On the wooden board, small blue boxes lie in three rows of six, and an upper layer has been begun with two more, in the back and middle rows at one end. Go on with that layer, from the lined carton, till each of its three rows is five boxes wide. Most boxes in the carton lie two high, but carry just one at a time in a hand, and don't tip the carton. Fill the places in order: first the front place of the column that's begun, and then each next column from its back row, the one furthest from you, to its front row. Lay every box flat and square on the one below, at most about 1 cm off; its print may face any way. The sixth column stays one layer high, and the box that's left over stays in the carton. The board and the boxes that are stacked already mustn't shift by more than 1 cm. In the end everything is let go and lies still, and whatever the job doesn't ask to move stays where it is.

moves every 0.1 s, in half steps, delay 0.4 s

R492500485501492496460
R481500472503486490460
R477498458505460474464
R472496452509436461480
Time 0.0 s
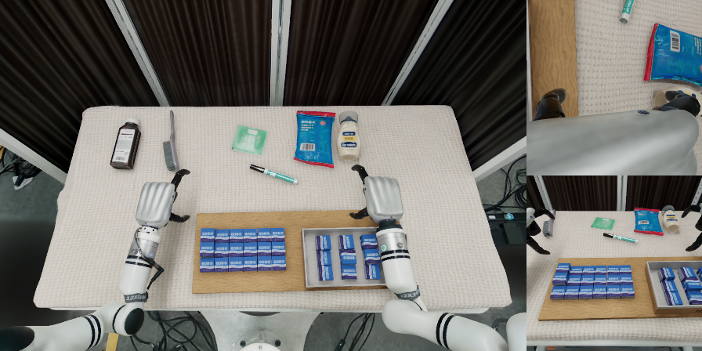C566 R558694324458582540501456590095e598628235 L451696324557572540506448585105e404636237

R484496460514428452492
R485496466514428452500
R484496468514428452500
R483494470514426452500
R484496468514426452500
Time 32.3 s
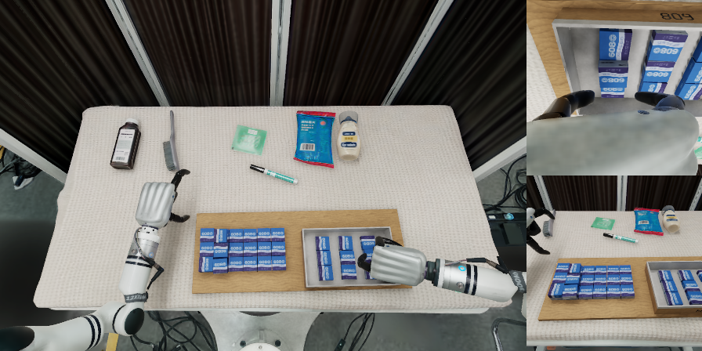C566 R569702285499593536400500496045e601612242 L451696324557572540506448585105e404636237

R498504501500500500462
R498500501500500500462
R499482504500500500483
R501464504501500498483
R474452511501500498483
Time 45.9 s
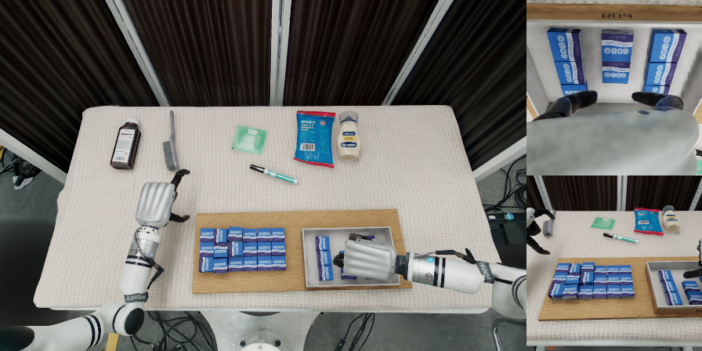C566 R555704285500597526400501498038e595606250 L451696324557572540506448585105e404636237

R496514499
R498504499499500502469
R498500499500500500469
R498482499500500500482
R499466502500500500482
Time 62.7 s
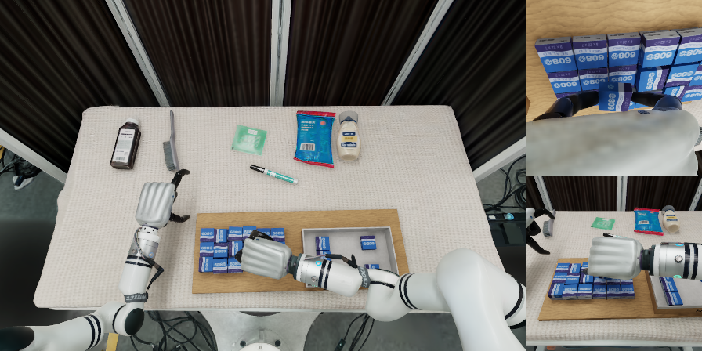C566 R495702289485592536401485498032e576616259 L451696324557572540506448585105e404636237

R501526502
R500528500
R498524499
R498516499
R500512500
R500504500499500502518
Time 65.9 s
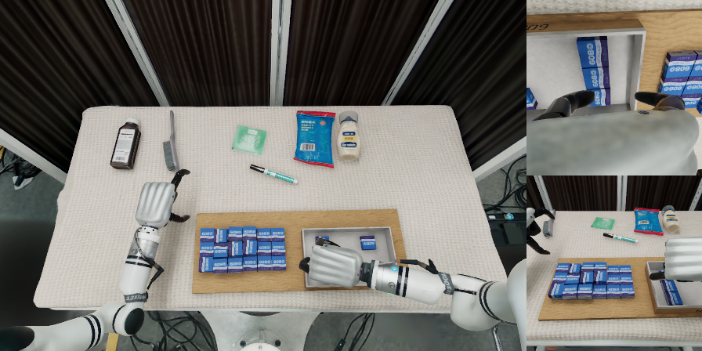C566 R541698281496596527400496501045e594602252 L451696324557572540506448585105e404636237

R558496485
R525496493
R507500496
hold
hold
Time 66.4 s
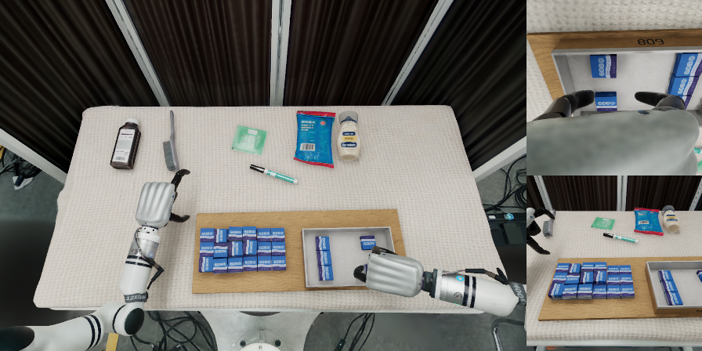C566 R568696277501596526400500501045e601600245 L451696324557572540506448585105e404636237

hold
R499518498
R499536498
R497552495
R497558495
R495550496
R494540498
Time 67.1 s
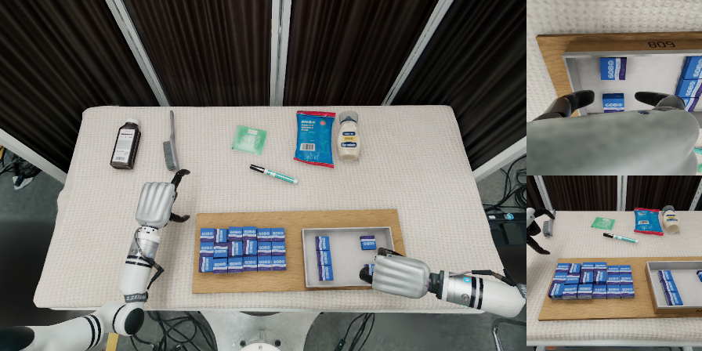C566 R569700276501597526400501500045e602604243 L451696324557572540506448585105e404636237

R498524501
R498514499
R498504501499500502462
R499500502499502502462
R499484502500500500483
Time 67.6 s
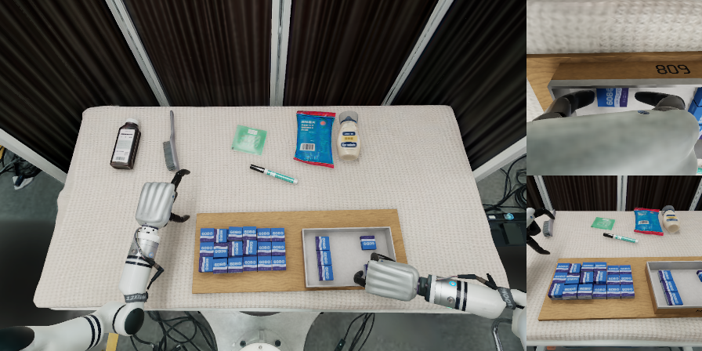C566 R569711276501597526400501500045e601615241 L451696324557572540506448585105e404636237

R500468500500500500483
R486446504502500499483
R472434504
R428446511499500504490
R396468514500500506490
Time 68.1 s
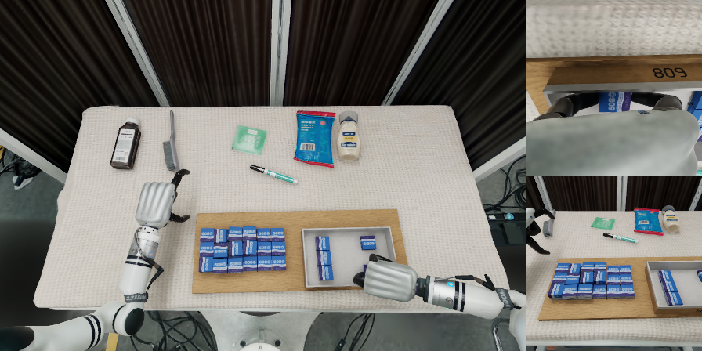C566 R568708275499597525400499500032e600613242 L451696324557572540506448585105e404636237

R373488509499500510490
R369498508499500512490
R365502507499498512490
R363502505499498512490
R363502505497498510490
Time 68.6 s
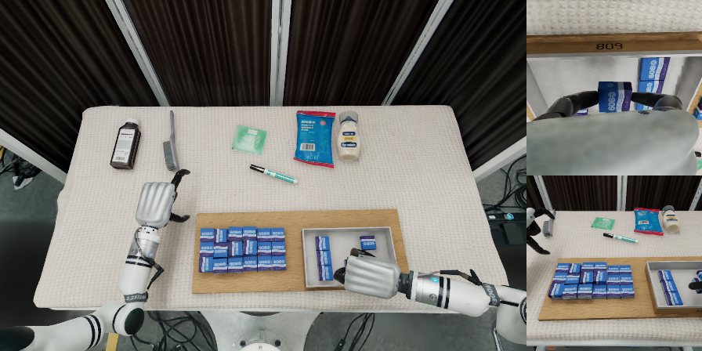C566 R544698278494596526400494500032e596602250 L451696324557572540506448585105e404636237

R364502503497498510490
R376506504
R388512499
R424518497
R455524496
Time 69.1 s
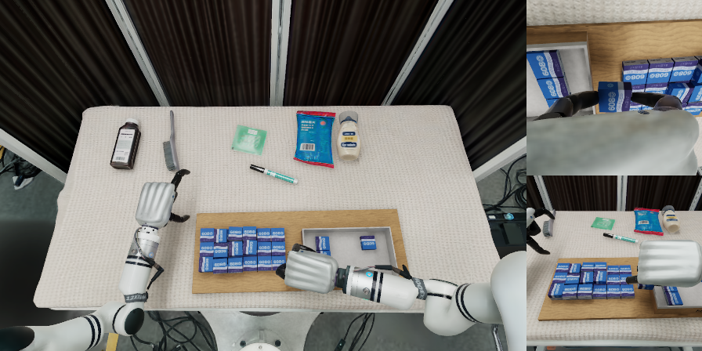C566 R513698280485595527401485498032e587607256 L451696324557572540506448585105e404636237

R484518499
R492504500
hold
hold
hold
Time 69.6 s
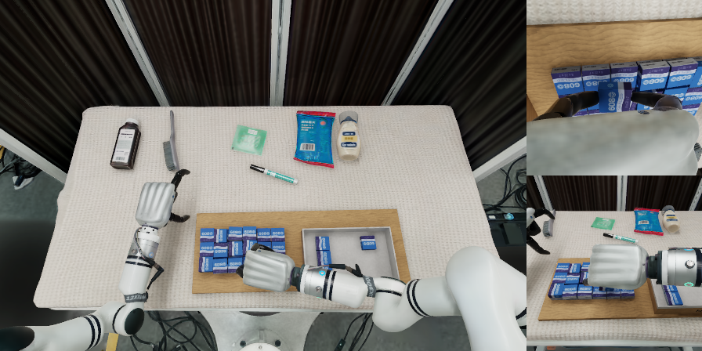C566 R496701280484595525401484498032e578613259 L451696324557572540506448585105e404636237

R499514502500500500504
R501528502
R501530498
R499524498
R498516501
R501510502
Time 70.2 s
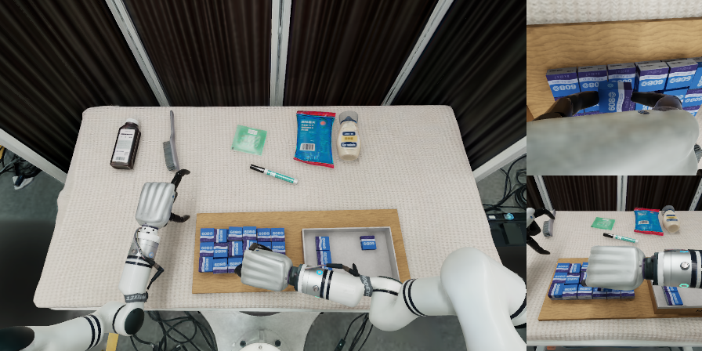C566 R496704281485595526401484498032e577615259 L451696324557572540506448585105e404636237

R500504500500500500518
R501502498500500500518
R500500500500500500509
hold
hold
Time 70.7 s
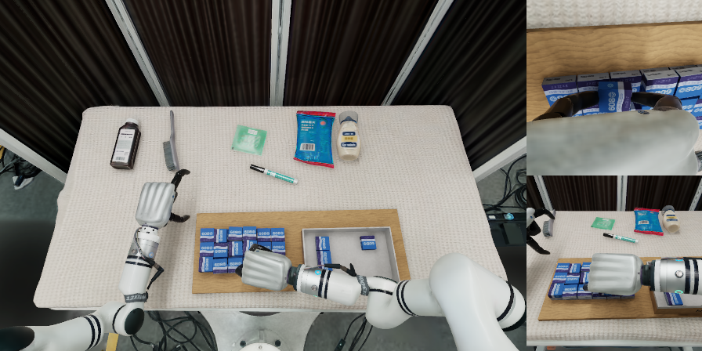C566 R496708281484595526401484498032e575619258 L451696324557572540506448585105e404636237

hold
R497498503500500508500
R492496506500500515500
R487496502500500515500
R480496498501500513500
R482498497500500508500
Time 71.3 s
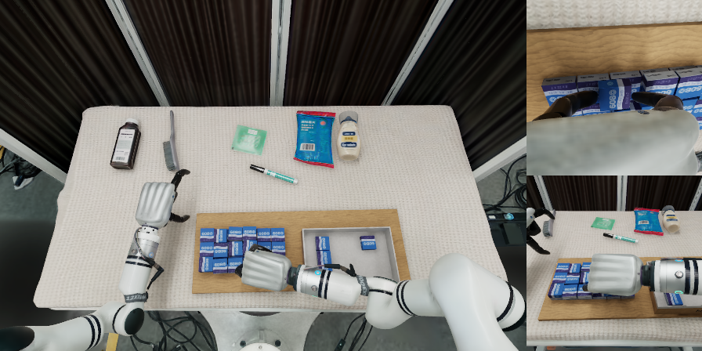C566 R495707282481595525402481499038e575621257 L451696324557572540506448585105e404636237

R485498496
R494488498
R501480498
R519470507
R534466512501500498500
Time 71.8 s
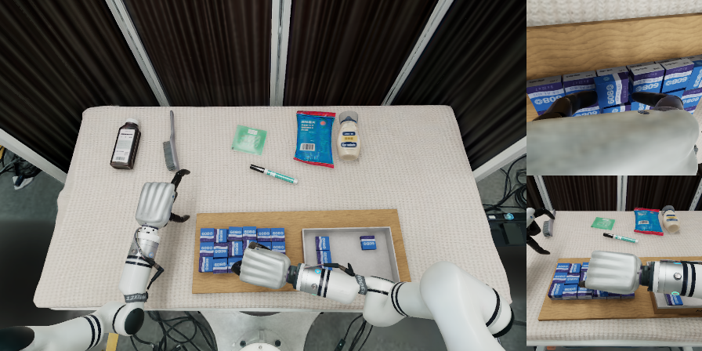C566 R492707282474593525404473499038e575623256 L451696324557572540506448585105e404636237

R579472522502500486530
R614480530502500478530
R642484542503502468516
R648482542504500464505
R642484542503500474500
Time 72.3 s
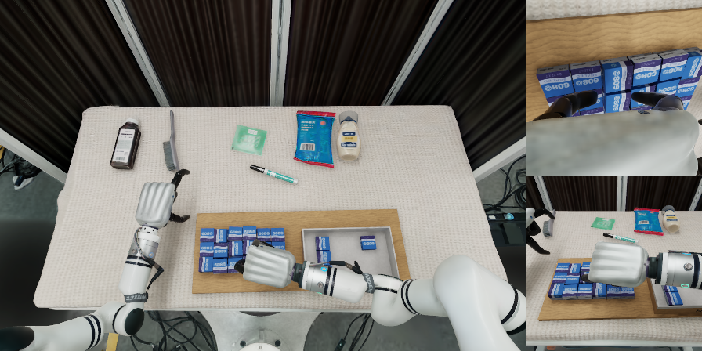C566 R499700283476594524403476499051e579615257 L451696324557572540506448585105e404636237

R632486540502500484500
R596490527502500492500
R563492518
R527494506
R510498501
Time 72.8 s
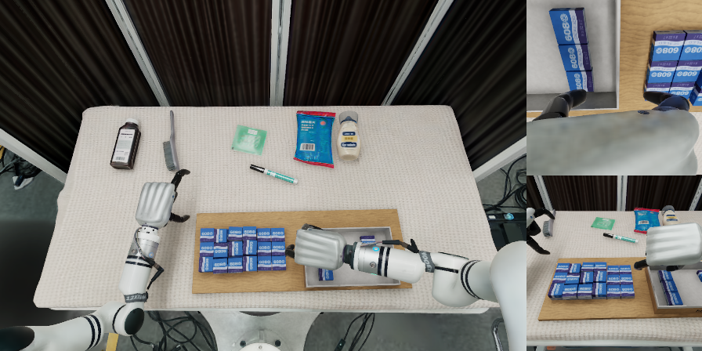C566 R536697293499597525400499500063e587599257 L451696324557572540506448585105e404636237

hold
hold
hold
R501518498
R501536498
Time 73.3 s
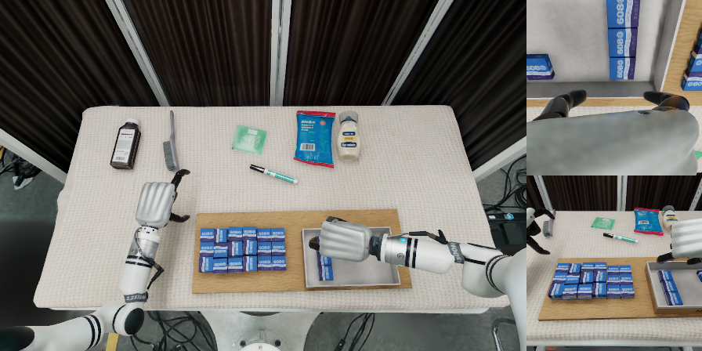C566 R542697295500597526400500500063e589601255 L451696324557572540506448585105e404636237

R499552496
R495558495
R495552495
R495542495
R497526497
R497516495
R497506497500500500460
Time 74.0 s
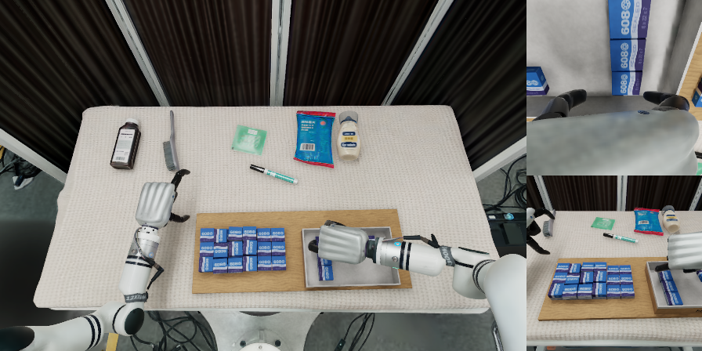C566 R542708294500597526400500500063e588609254 L451696324557572540506448585105e404636237

R499502498500500500460
R500482500500500500467
R501464502500500500483
R476442510501500502483
R452430515502500507483
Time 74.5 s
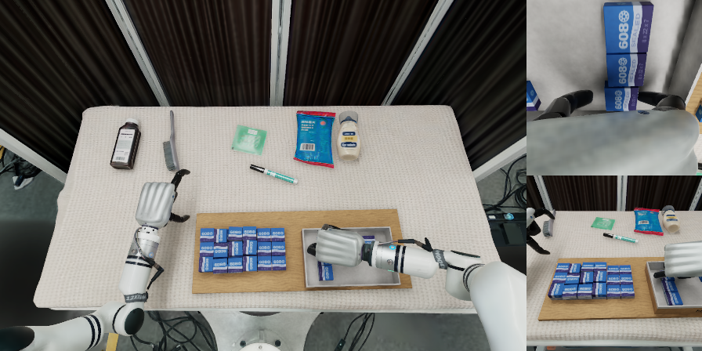C566 R542711294500597525400500499032e587612254 L451696324557572540506448585105e404636237

R406448523502500515490
R378478528501500519490
R363500519499498518490
R370508517498498514490
R410518510498500506490
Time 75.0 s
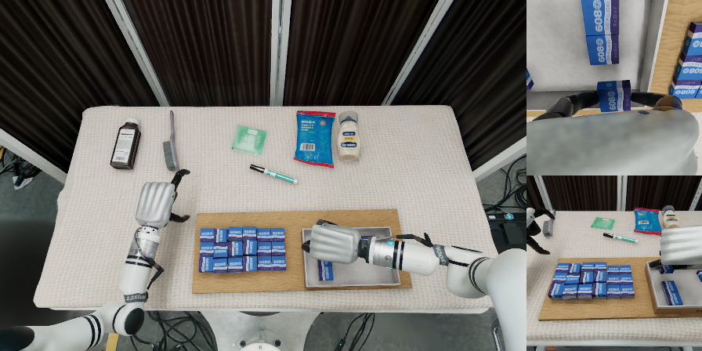C566 R532699296494596526400494499032e585606257 L451696324557572540506448585105e404636237

R445526505
R479520502
R489506501
hold
hold
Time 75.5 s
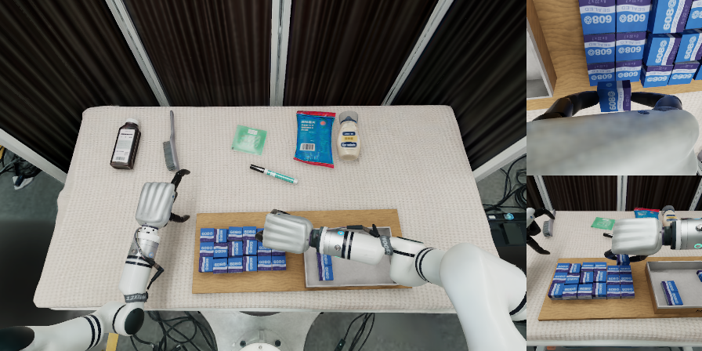C566 R506701300485595526401485499032e575611260 L451696324557572540506448585105e404636237

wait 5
R500512500500504500504
R499526498500508500500
R501530496
R501526496
R501516498
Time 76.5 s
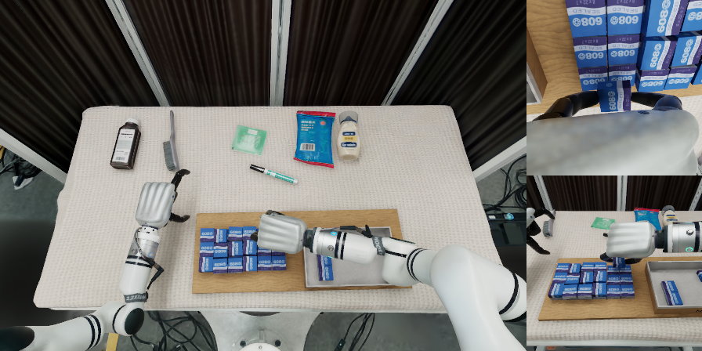C566 R504702301485595526401485500032e573614260 L451696324557572540506448585105e404636237

R500512494
R499506496499498502518
R501502498499498502518
R501500498500498500508
hold
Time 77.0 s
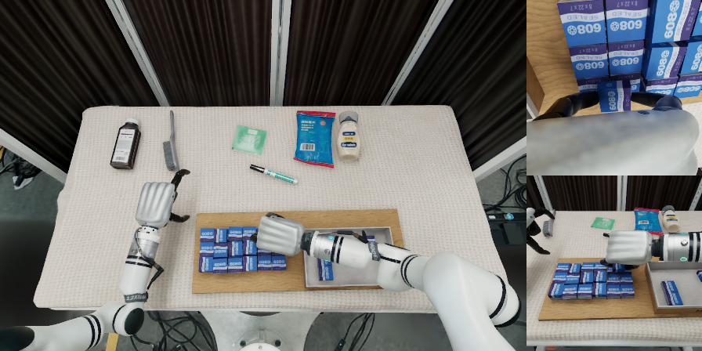C566 R504707300486595526401485502032e573618259 L451696324557572540506448585105e404636237

hold
hold
R496498505500500506500
R493496510502500515500
R484496504501500517500
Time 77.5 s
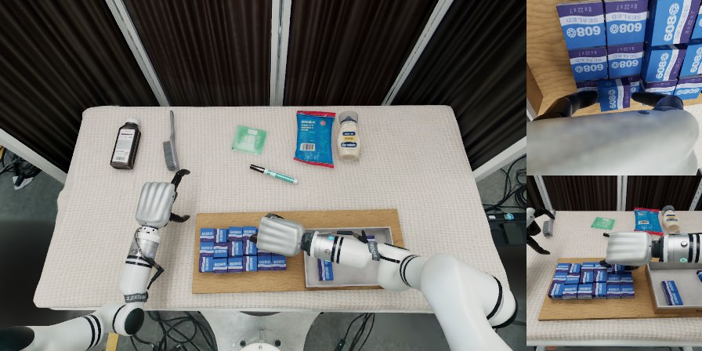C566 R504708300485595526401484502038e572621258 L451696324557572540506448585105e404636237

R478498496501500513500
R478498496500500508500
R484500498
R494490498
R501480498
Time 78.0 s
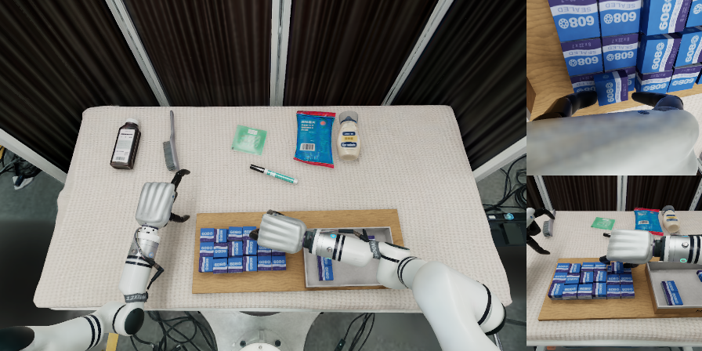C566 R502707302476593527403475502038e572625256 L451696324557572540506448585105e404636237

R515468500
R526464497
R561470482499498489529
R592478470500496479529
R621482462501494469517
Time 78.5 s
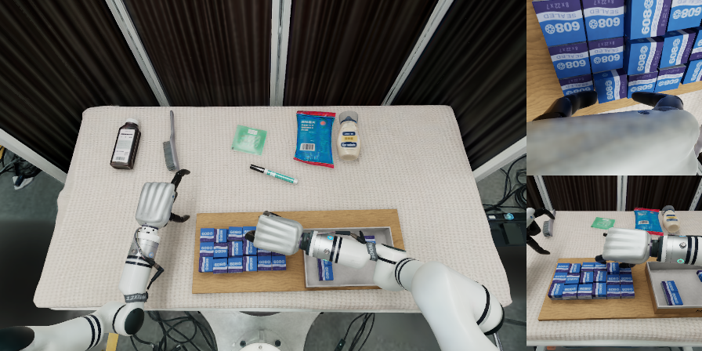C566 R501704300475593526404474501038e573622257 L451696324557572540506448585105e404636237

R629482458500494463506
R622482460501496473500
R610482465500498485500
R580490473500500494500
R552492484
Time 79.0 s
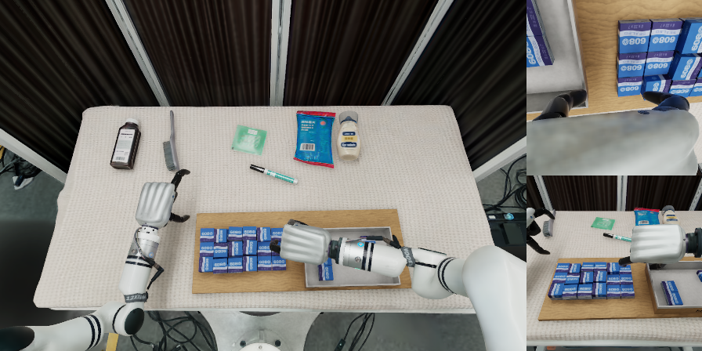C566 R527698290495596526400495496064e585605257 L451696324557572540506448585105e404636237

R523496492
R509498496
hold
hold
hold
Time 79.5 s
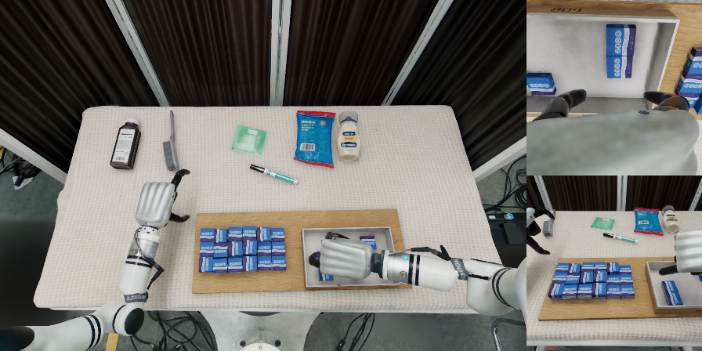C566 R542696285499597526400501496064e591597254 L451696324557572540506448585105e404636237

hold
R500518500
R500536500
R497552495
R493558494
R493550494
R495540496
R496526499
